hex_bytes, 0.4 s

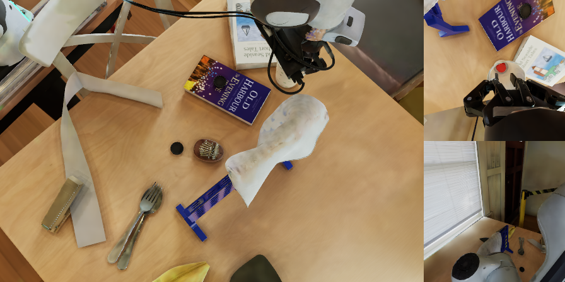R 196 852 417, -1 100 0, -47 0 88, 39. Camera 941, 0 97 26, 100 0 0

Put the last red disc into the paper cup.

8108097548008008008DC
